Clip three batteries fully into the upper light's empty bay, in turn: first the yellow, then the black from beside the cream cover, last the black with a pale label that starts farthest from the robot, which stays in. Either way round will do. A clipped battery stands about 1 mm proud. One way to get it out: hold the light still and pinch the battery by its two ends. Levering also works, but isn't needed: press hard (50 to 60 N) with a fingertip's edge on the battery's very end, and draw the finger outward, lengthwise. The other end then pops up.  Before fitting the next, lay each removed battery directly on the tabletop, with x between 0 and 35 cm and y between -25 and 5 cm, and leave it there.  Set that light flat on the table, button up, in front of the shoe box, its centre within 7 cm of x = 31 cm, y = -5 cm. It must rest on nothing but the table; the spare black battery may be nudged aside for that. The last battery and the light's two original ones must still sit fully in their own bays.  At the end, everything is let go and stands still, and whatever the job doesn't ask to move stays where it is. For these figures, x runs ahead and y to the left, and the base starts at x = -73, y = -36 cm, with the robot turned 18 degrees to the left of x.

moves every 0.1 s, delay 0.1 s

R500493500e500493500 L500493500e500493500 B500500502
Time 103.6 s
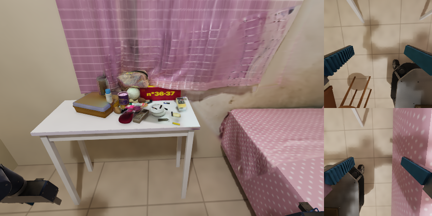C530 R606649311499595531600500502092e638628258 L390650332498596527600501503091e371629273 E500530

R503486499e502486498 L501484501e501486501
R503484499e500482493 L501482502e502482497
R503483498e500480493 L501480501e501480497
R503483498e502481495 L501480501e501481499
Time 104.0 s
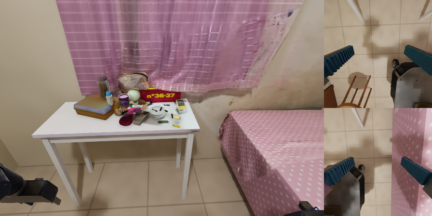C530 R608647308499595531600501501092e641626256 L393649331498596527600501502091e373628273 E500530

R503484499e500481492 L501482501e502481496
R504482498e500480492 L501481501e502479496
R503482498e501481495 L501480501e501480499
R503483498e502482497 L501480501e501482501
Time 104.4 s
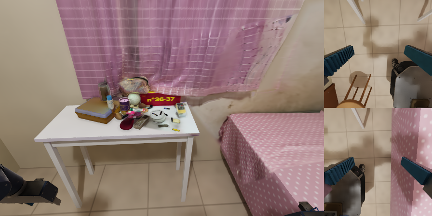C530 R608644311500595531600500500092e640624258 L392646335498596527600501501091e372625277 E500530

R504484499e501481492 L501482502e502481497
R503483498e500480493 L501480501e502480497
R503483498e501481496 L501480501e501481500
R503484499e500481492 L501481502e502480497
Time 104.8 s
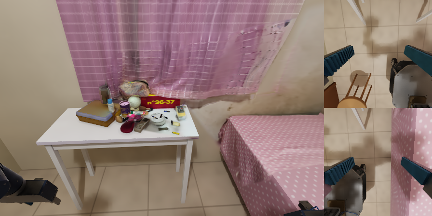C530 R609643316498595531600501503092e642623266 L393645336498596527600501503091e374624278 E500530

R503482498e500480493 L501480501e502479496
R503482498e501481495 L501481501e501481498
R503484499e500481491 L500482501e502480495
R503483498e500479491 L500480501e502479496
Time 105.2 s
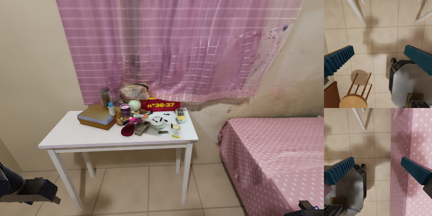C530 R605645310499595531600501502092e638626260 L389648330498596527600501503091e370627273 E500530

R503483498e500480494 L501480501e502480498
R503482498e501481497 L501480501e501481500
R503483499e500481493 L501482501e502481497
R503483498e500480493 L501480501e502480497
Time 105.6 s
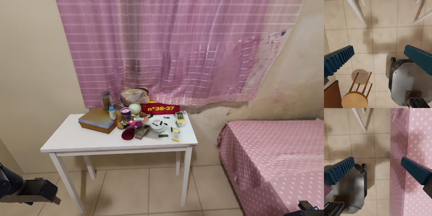C529 R605643311500595531600500501092e637623259 L389645333498596527600502501091e370624276 E500530

R503483498e501481495 L501480501e501481500
R503484499e500481492 L502482502e502480496
R503482498e500479491 L501480501e502479496
R503482498e501481495 L501480501e501480498
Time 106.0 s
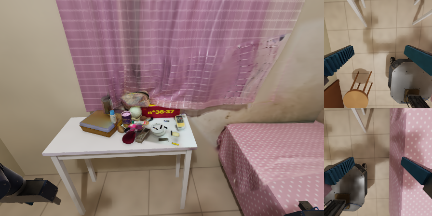C530 R606646310499595531600501501092e639626258 L391648332498596527600501502091e371627274 E500530

R503484499e499481490 L501481502e502480495
R503483498e500479490 L500480502e502479496
R503483498e501480493 L501481501e502480497
R503484499e501483497 L501482501e501483500
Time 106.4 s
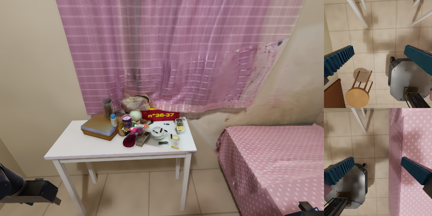C529 R604644310499595531600501501092e637624258 L388646332498596527600501502091e369626274 E500530

R504492499e500490493 L501490501e502490497
R503497498e501495493 L501495501e502495498
R503500498e501498495 L501498501e501498499
R503500498e501499495 L501497501e501498499
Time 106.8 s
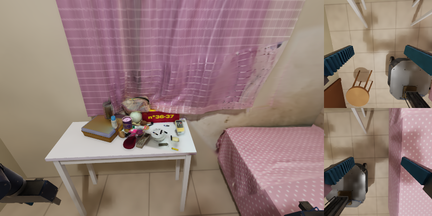C530 R609651312499595531600500502092e641631261 L393653333498596527600502502091e374632275 E500530

R503500499e501498495 L501498501e501498499
R503500499 L501498501
R502500499 L500498501
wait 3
R493501497499502500500 L512500499502503499500
R486503494498503500500 L523500498504505497500
R476504491496504501500e492496516 L527500497505506497500
R468505488494506501500e488495522 L529500496505507497500e494502493
R461506485493507501500 L539501495507509496500e551522486
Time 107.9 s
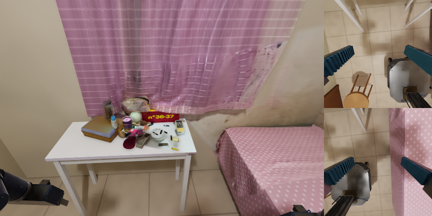C530 R600653308501597525600501493092e636631266 L405653332505594534600497494091e386636271 E500530

R454508483493509501500 L548501494509511495500
R451508482492509501500e471495526 L556501491508510492500e673504463
R451508482492508501500e472493524 L559502489508511492500e666467456
R452508483493508501500 L563503488508511491500e606465444
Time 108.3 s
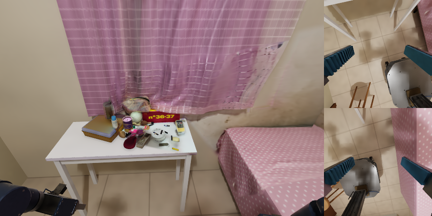C530 R580657300503599513597500477092e623630275 L425653331519587545596493473091e424640258 E500530

R452508482492508502500 L563503487509511492500e544475435
R459505484493508502500e478488504 L556500491509512494500
R480501492497504501500e496488512 L530501494504507497500
R497499499 L506501497
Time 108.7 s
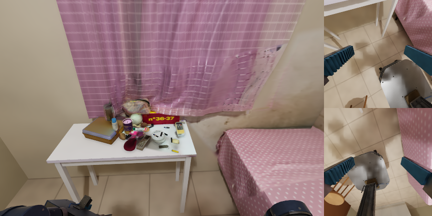C530 R561660293501600505595501468092e611628277 L444654326533580550590488459091e442633238 E500530

hold
hold
hold
R492501498499501500500 L506500501501501499500
R484503495497503500500 L513501501503503498500
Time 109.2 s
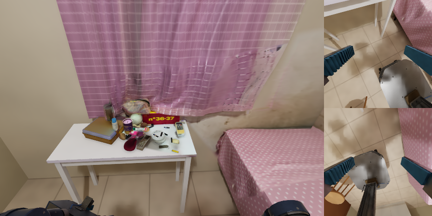C530 R561661293501600504594500467092e610626279 L445654326533580550590489459091e440634236 E500530

R483503495497503500500e495492511 L524502501505506497500e477513485
R484502495498502501500e500488515 L532503501506508496500e469517483
R492500498 L540504500508511496500
L547503499509512495500
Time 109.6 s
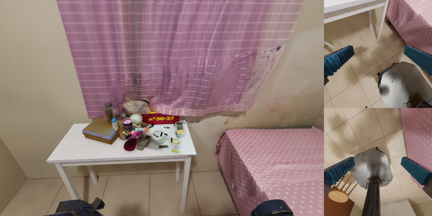C530 R554662291500600501594500465092e609624283 L459655327544572553584488447091e432639230 E500530

Re507489510 L549501496509512494500e468511483
Re510486513 L550501494509512494500e461514489
L549501491510512495500
L549499490509511494500
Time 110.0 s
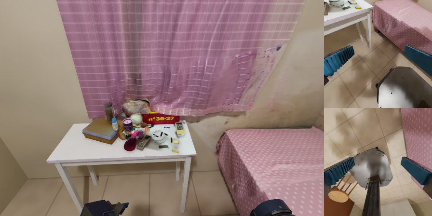C530 R554662291500600501594500465092e611621285 L481656325560560554572490431091e423642224 E500530

L549499489508511495500e483504498
Re509485513 L549498489509511495500e483505503
Re510484514 L548499489509511495500
L547498489508511495500
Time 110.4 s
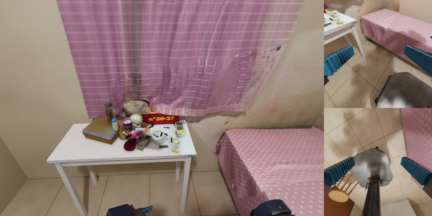C530 R554662291500600501594500465092e612619287 L502656320573548549558494419091e418643223 E500530

L541498491507509495500
L534498493506507496500
Re505489509 L523498495504505497500
Re505489509 L515499497503503498500
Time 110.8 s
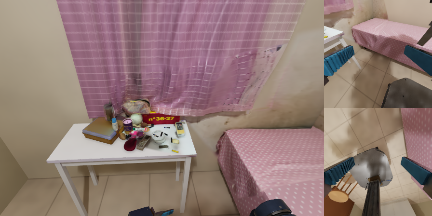C530 R554662291500600501594500465092e613618288 L517655316581539544548498413091e417644225 E500530

L507499499
hold
hold
hold
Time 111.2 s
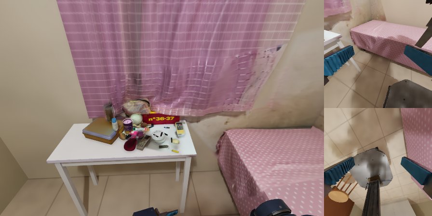C530 R554662291500600501594500465092e614616289 L519655316582538544547500412091e417644226 E500530

hold
hold
hold
B505501500
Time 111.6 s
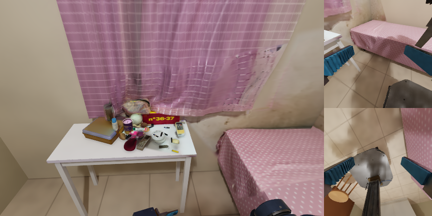C530 R554662291500600501594500465092e614616290 L519655316582538544547500412091e417644226 E500530

B510502500
B514504500
B518505500
B520505500
B520505500
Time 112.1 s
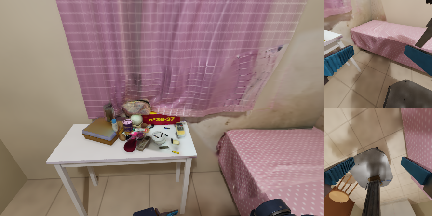C530 R554659295500600501593500464092e615613293 L520652319582538543547500412091e418641230 E500530

B520505500
B520505500
B520505500
B520506500
